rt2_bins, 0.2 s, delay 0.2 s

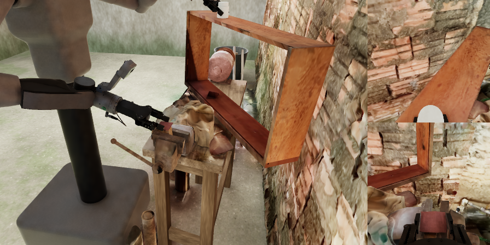R 434 -232 131, 95 -6 -31, -7 -100 0, 44. L 570 183 389, 75 -32 -58, -39 -92 0, 42. Camera 621 -882 516, -16 85 -50, 98 18 0

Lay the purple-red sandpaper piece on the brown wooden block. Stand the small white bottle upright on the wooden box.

0 127 128 127 128 128 129 15 128 128 128 128 128 128 15
